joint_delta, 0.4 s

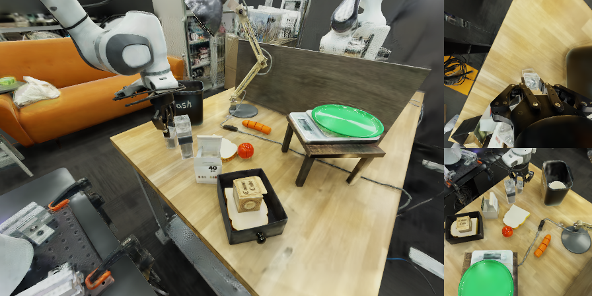R joints 36 22 -20 -135 14 155 64, 491 122 71, -1 -2 -100, 86 50 -2, 38. Camera 197 -385 445, 59 50 -63, 65 -76 1

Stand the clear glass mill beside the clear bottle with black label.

R483511511517524497475514
